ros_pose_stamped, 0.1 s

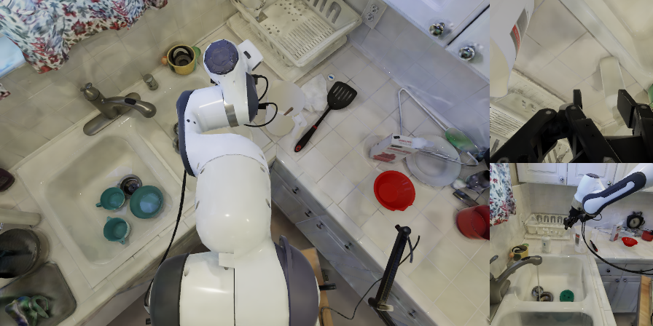R 681 -92 252, 41 -12 -91, 21 98 -4, 41. Camera 198 -41 1003, 28 -5 -96, -15 -99 0
pose: {position: {x: 0.6805, y: -0.0917, z: 0.2521}, orientation: {x: 0.097, y: 0.971, z: -0.042, w: 0.213}}
gripper: {position: 0.0414}

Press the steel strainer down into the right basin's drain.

pose: {position: {x: 0.6963, y: -0.0244, z: 0.2540}, orientation: {x: -0.081, y: 0.975, z: 0.002, w: 0.208}}
gripper: {position: 0.0532}
